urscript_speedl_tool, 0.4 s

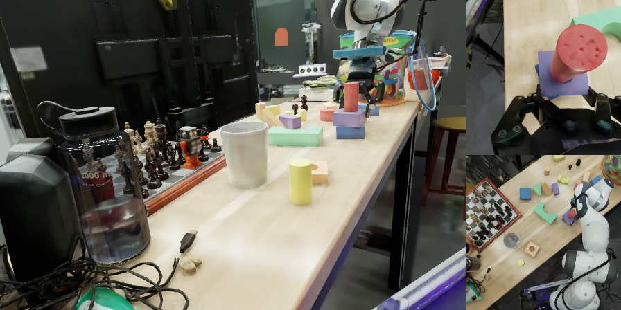R 336 210 875, -32 87 -37, -76 0 65, 75. Camera 263, -3 32 95, 99 11 0

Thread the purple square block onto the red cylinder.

speedl(in_tool([0.000, 0.002, 0.002, 0.00, -0.01, 0.00]), a=5)
rq_move(139)
